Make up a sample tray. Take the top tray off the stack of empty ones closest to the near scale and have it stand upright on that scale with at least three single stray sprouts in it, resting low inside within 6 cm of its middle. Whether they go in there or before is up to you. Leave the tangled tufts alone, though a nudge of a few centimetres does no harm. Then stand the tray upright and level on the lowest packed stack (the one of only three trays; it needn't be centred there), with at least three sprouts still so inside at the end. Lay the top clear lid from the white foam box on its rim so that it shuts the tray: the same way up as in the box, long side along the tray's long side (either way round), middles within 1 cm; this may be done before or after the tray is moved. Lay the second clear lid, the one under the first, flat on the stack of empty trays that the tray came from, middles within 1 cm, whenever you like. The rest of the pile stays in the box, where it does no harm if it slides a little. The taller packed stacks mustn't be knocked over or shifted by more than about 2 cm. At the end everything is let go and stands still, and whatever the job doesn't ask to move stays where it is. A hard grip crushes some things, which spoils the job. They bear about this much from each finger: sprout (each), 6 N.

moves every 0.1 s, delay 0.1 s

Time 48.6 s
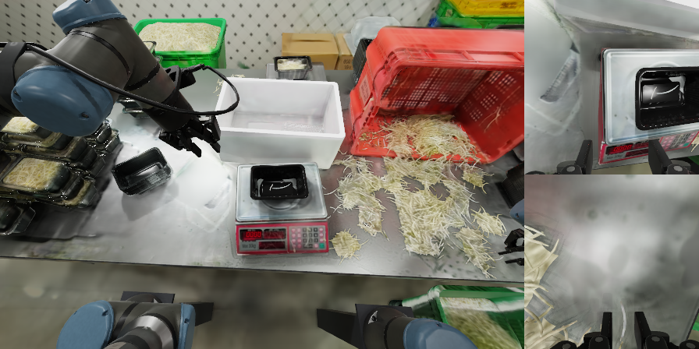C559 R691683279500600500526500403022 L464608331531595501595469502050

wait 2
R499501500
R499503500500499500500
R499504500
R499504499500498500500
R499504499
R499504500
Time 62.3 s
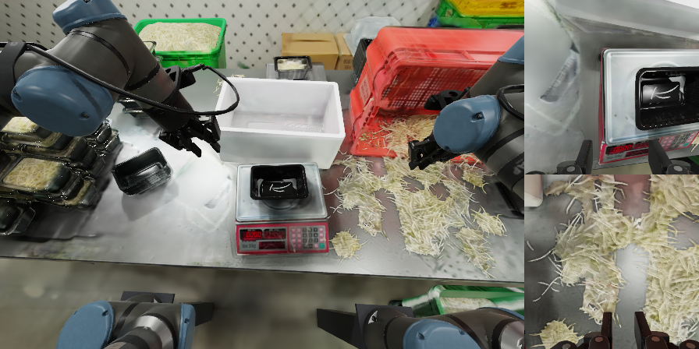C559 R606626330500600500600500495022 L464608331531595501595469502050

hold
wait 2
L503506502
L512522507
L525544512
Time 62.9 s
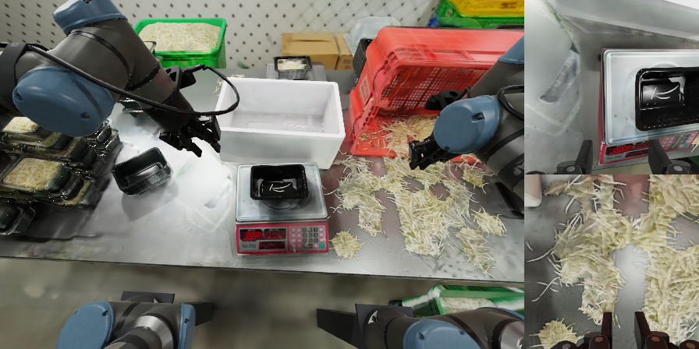C559 R606626330500600500600500495022 L464609331531595501595469502050

L536564512
L543575507
L545578499
L542573492
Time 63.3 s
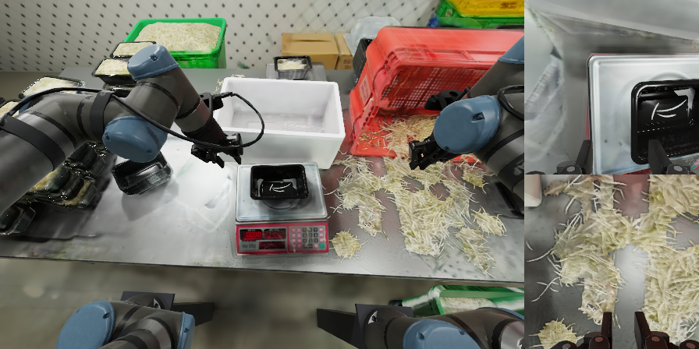C559 R606626330500600500600500495022 L477631335531595501595469502050

L534560488
L522539490
L510518495
L502505498
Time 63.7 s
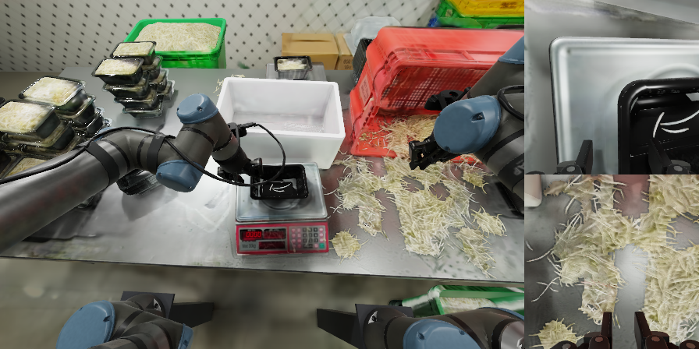C559 R606626330500600500600500495022 L488650332531595501595469502050

hold
hold
hold
L500500500500500500460
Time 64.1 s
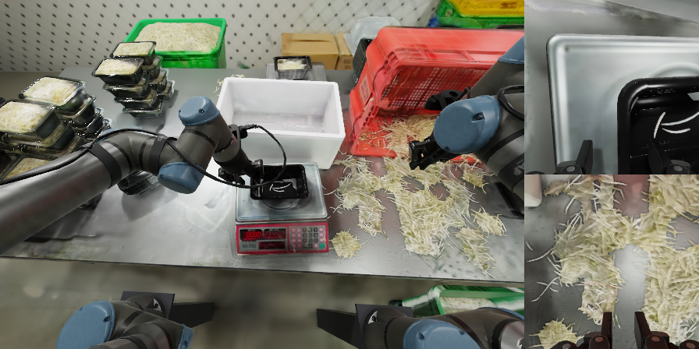C559 R606626330500600500600500495022 L488651331531595501595469502050

L500500500500500500460
L500500500500500500460
L500500500500500500468
L500500500500500500484
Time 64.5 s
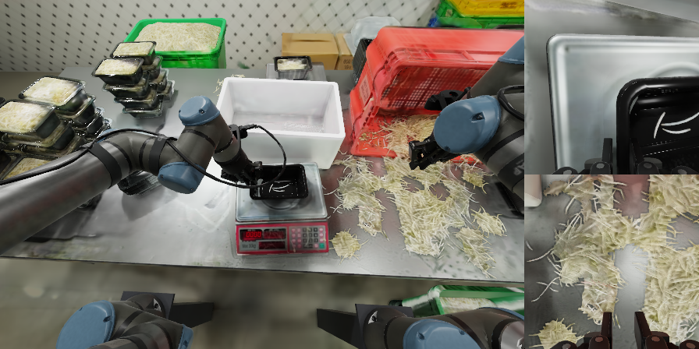C559 R606626330500600500600500495022 L488651331531595501595469502013

L500500500500500500490
L500500500500500500490
L500500500500500500490
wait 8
L497490501
L491470501
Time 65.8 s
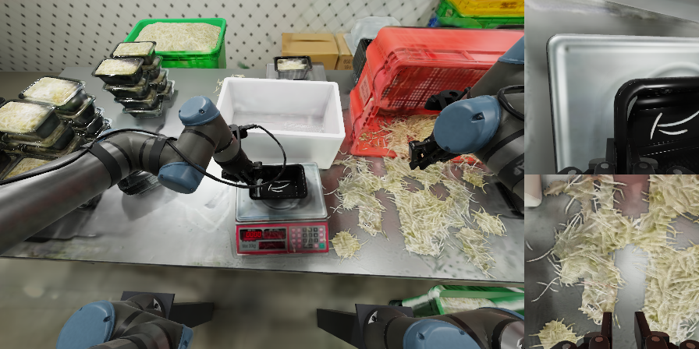C559 R606626330500600500600500495022 L488651331531595501595469502011

L489461501
L493473501
L498492500
hold
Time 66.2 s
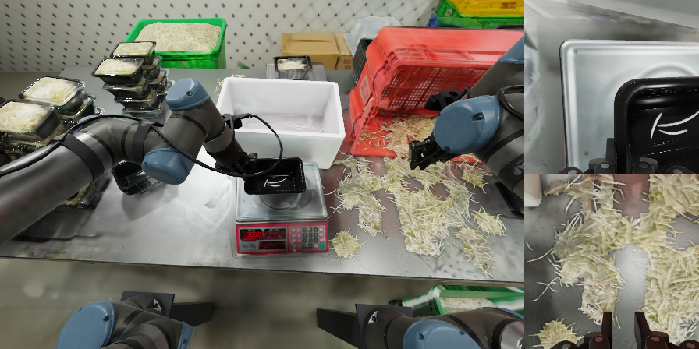C559 R606626330500600500600500495022 L485641331531595501595469502011

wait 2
L495497502500498500490
L481492507499492500490
L460484512499483501490
L438477514499473502490
L419471512499466503490
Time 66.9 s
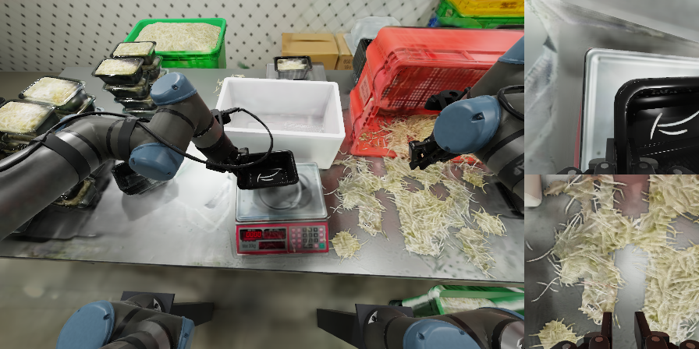C559 R606626330500600500600500495022 L474636335529595505594470519011

L405467506498459503490
L396465497498454503490
L392465485498448503490
L393467472499445503490
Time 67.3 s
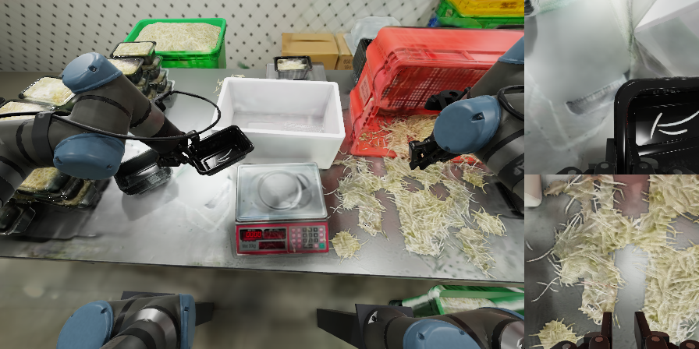C559 R606626330500600500600500495022 L442625336521597516575474560011

L398471460499443502490
L409475449499444502490
L421479442499444501490
L436484439499446501490
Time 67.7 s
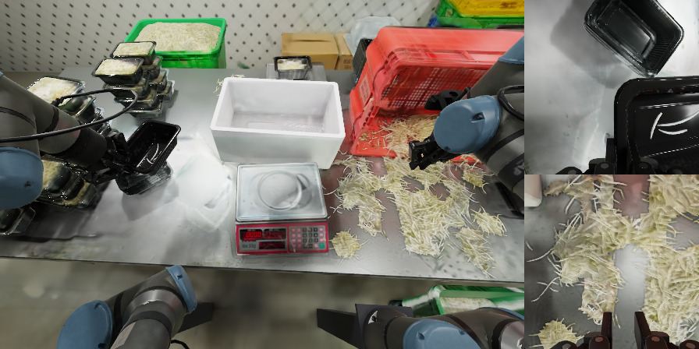C559 R606626330500600500600500495022 L407615321504597523519476595011

L450489440500449501490
L463493444500454502490
L474496451500460502490
L483499459500466501490
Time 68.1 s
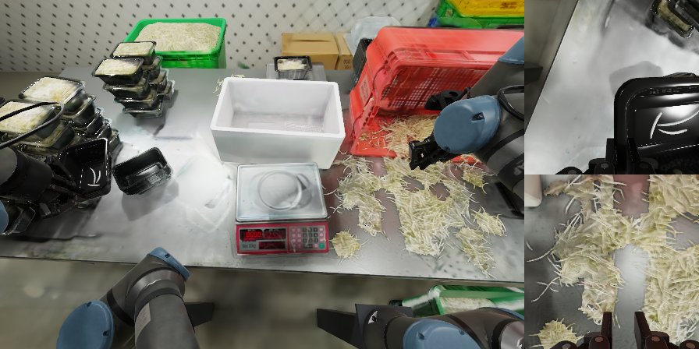C559 R606626330500600500600500495022 L388611298486597520454476586011

L490500470501475500490
L495501481501484500490
L498500492500493500490
L500501498
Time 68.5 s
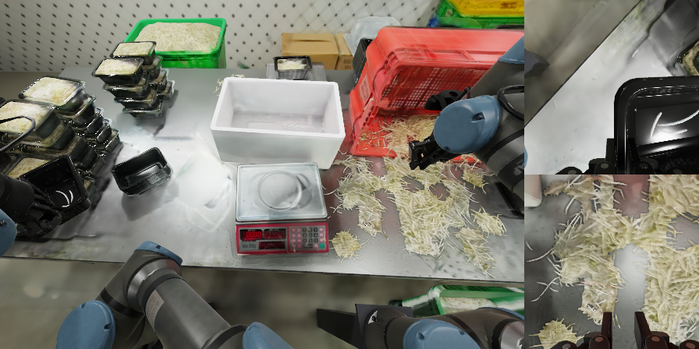C559 R606626330500600500600500495022 L385611290481597517435475572011

hold
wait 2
L496499502500499500490
L485498507500495500490
L470496516500490501490
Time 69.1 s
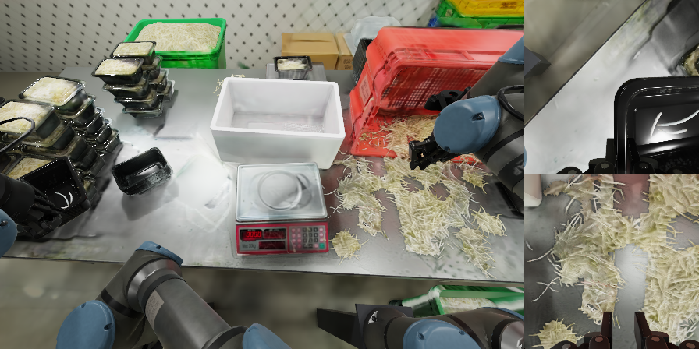C559 R606626330500600500600500495022 L384611290481597516435475571011

L456497526500485501490
L446500535501482501490
L440506542502479501490
L438511547502478501490
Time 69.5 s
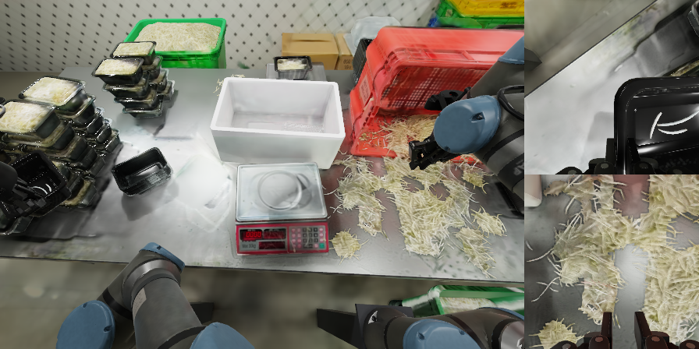C559 R606626330500600500600500495022 L368610300477597513423474558011

L442517550502478502490
L448521549502479502490
L458523544503482502490
L468520535503486501490
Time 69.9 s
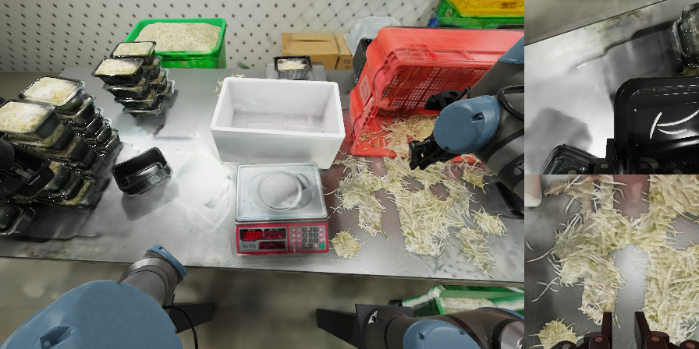C559 R606626330500600500600500495022 L348617317472596509411471534011

L480513523502491501490
L491506511501496501490
L497501503
hold
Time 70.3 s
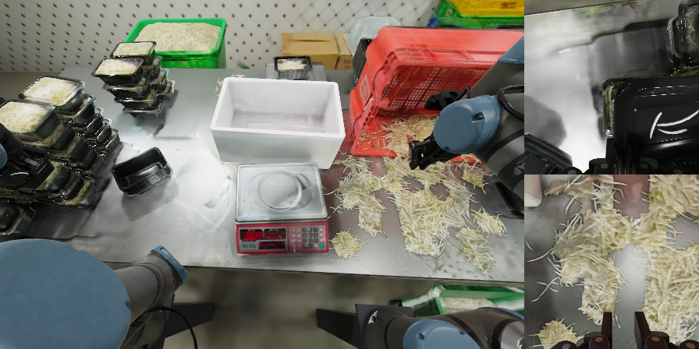C559 R606626330500600500600500495022 L341621325470595508408469524011

hold
hold
L495508504
L484523512
L480530515
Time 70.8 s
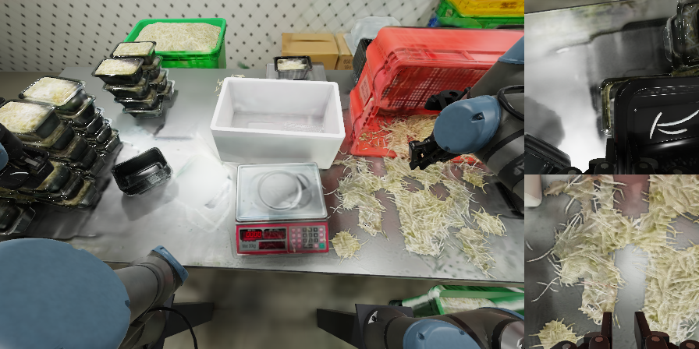C559 R606626330500600500600500495022 L340622326470595508408469524011

L486521510
L496507503
hold
hold
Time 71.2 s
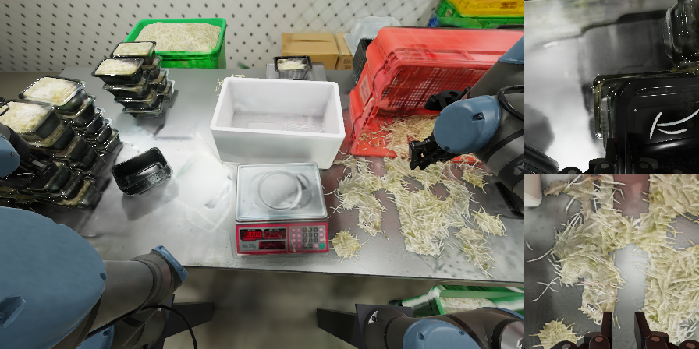C559 R606626330500600500600500495022 L336629329470595508408469524011

hold
L500500500500500500540
L500500500500500500540
L500500500500500500540
L500500500500500500537
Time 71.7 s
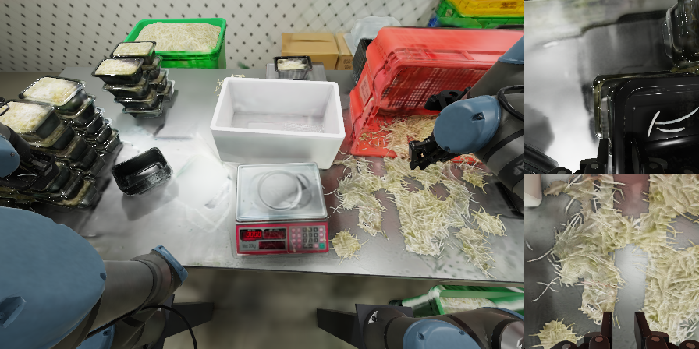C559 R606626330500600500600500495022 L336629329470595508408469524029

L500500500500500500524
L500500500500500500511
hold
hold
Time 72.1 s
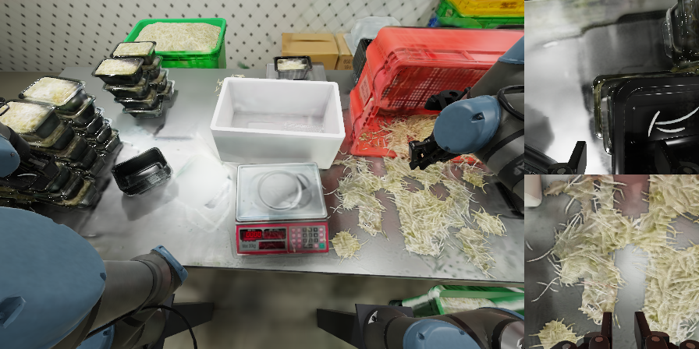C559 R606626330500600500600500495022 L336629329470595508408469524060

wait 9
L502491501
L507466501
L514434500
L522413496
L526415492
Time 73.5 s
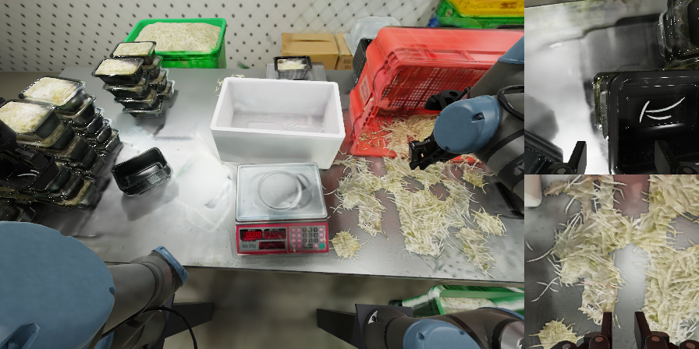C559 R606626330500600500600500495022 L339615329470595508408469524060

L522438491
L511470495
L503492498
hold
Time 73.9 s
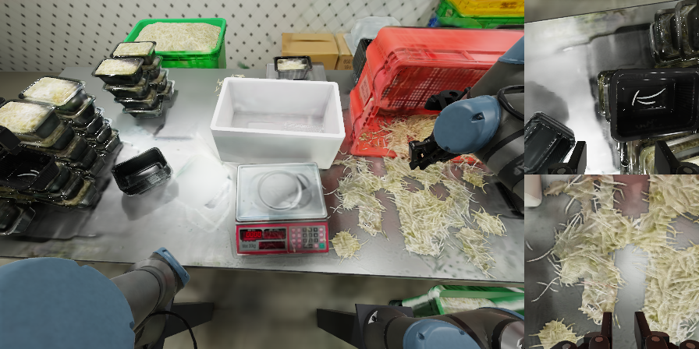C559 R606626330500600500600500495022 L346595327470595508408469524060

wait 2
L496509502
L486535507
L477567510
L474587508
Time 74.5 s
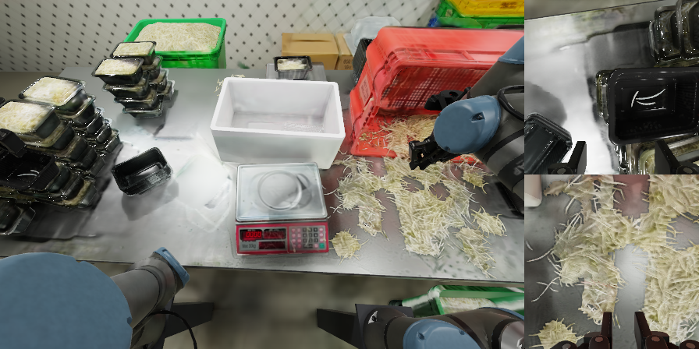C559 R606626330500600500600500495022 L343602328470595508408469524060

L480584503
L488561499
L496530499
L499508499
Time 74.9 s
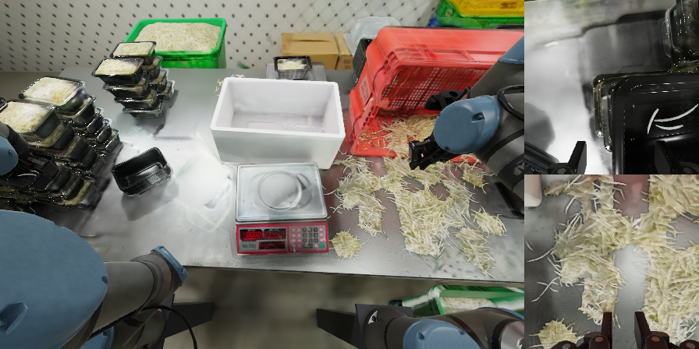C559 R606626330500600500600500495022 L336628329470595508408469524060

hold
hold
hold
L500500500500499499460
L500500500500499500460
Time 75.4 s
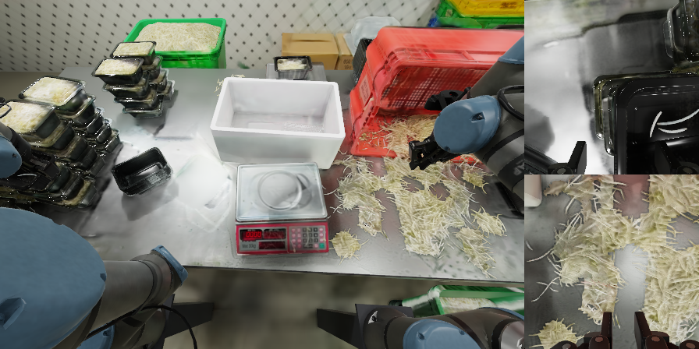C559 R606626330500600500600500495022 L336629329470595508408469524059

L500500500500499500460
L500500500500500500460
L500500500500500500475
L500500500500500500481
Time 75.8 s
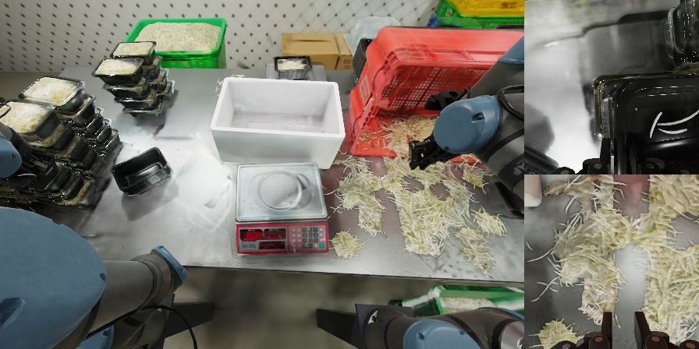C559 R606626330500600500600500495022 L336629329470595508408469524015

L499499500500500500490
L500500500500500500490
L500500500500500500490
hold
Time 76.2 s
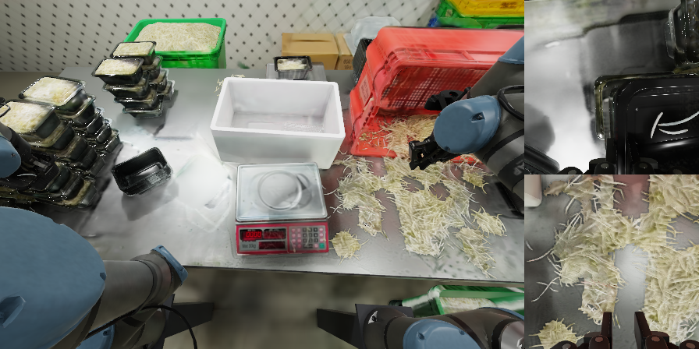C559 R606626330500600500600500495022 L336629329470595508408469523010

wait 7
L501500501
L502499501500498500490
L503499502
L503499502500497500490
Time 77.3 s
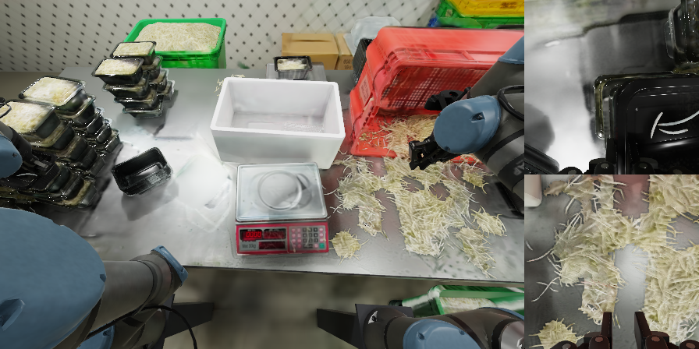C559 R606626330500600500600500495022 L337629329470595508408469522011

L503498502
L502498501500498500490
L502498501
L501498501
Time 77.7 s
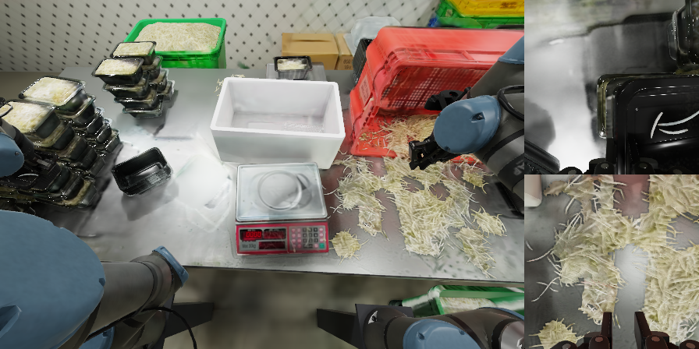C559 R606626330500600500600500495022 L338629330470595507407469520011

L502499502500498500490
L501499502
L502500502
L502500501500498500490
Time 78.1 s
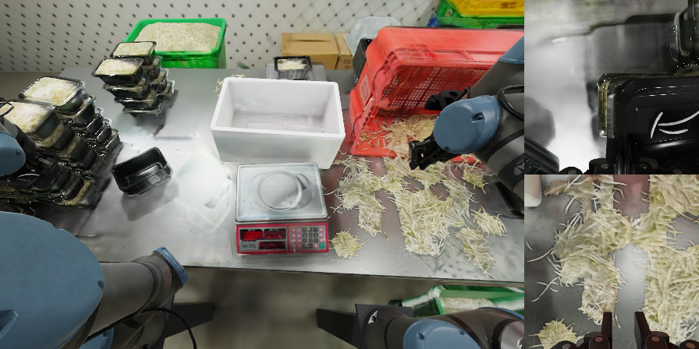C559 R606626330500600500600500495022 L338629330470595506407469518011

L502500501
L502500501
L501500501500499500490
hold
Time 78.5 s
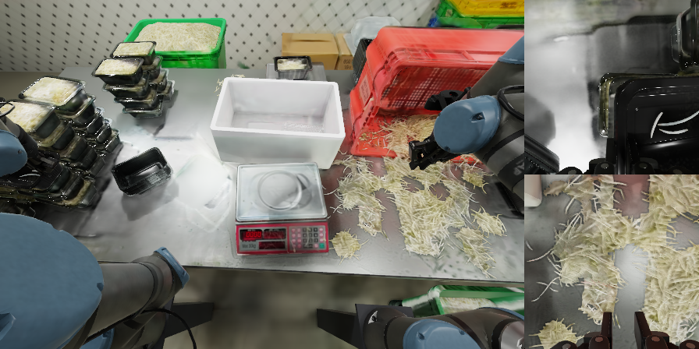C559 R606626330500600500600500495022 L339629330469595506406469517011

hold
hold
hold
L500500500500500500540
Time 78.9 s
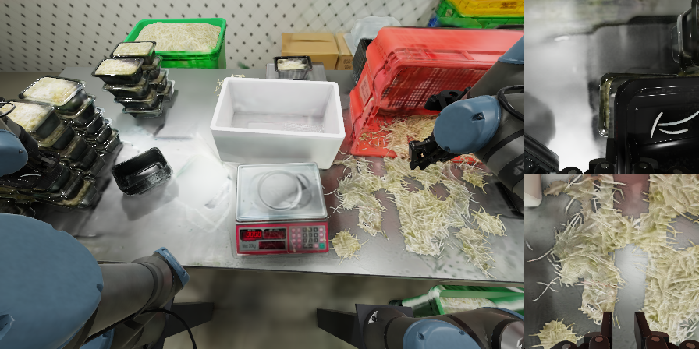C559 R606626330500600500600500495022 L339629331469595505406469516011

L500500500500500500540
L500500500500500500540
L500500500500500500538
L500500500500500500524
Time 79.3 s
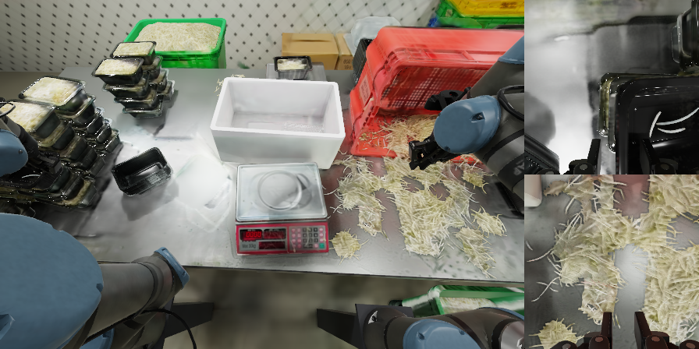C559 R606626330500600500600500495022 L339629331469595505406469516042

L500500500500500500511
hold
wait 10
L502490501
L507465502
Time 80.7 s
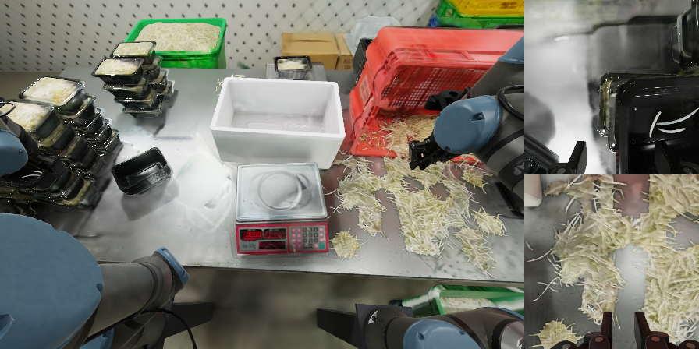C559 R606626330500600500600500495022 L339629331469595505406469516060

L515434502
L523414498
L527417493
L522440492
